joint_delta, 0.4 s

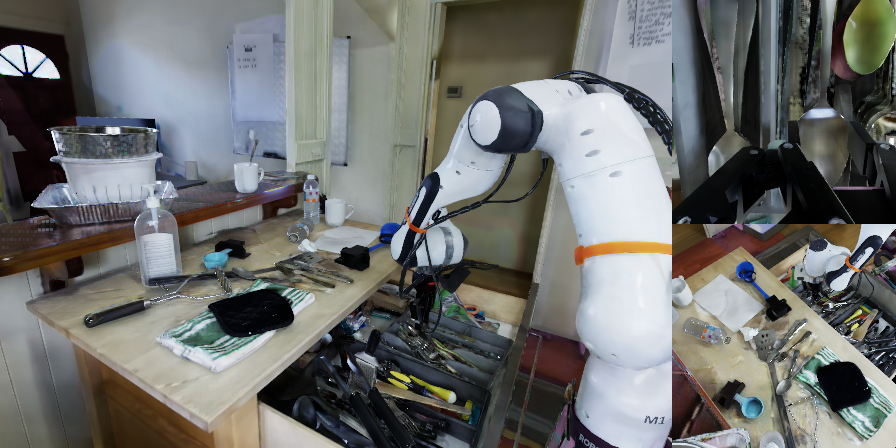R joints -14 28 -14 -128 14 154 -46, 465 -261 -130, -2 0 -100, -11 99 0, 40. Camera 15 626 464, 64 -71 -30, -74 -67 2

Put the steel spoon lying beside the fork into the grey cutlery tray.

R491518505522510500487460
